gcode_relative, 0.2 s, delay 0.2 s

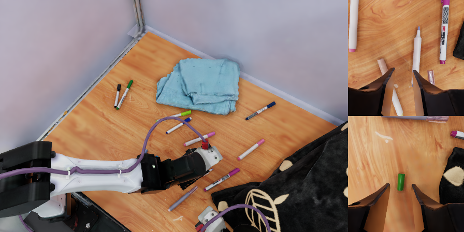R 172 -91 45, 16 68 -72, 97 -25 -2, 33. L 302 40 46, 58 -29 -76, -47 -88 -2, 30. Camera 148 2 772, 36 24 -90, 54 -84 -1

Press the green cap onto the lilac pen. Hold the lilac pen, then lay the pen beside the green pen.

T1 G91 G1 X0.0 Y0.0 Z0.0 A0.0 B0.0 C0.0 S31.7
T2 G91 G1 X0.2 Y0.5 Z0.6 A0.1 B-0.2 C0.1 S30.2
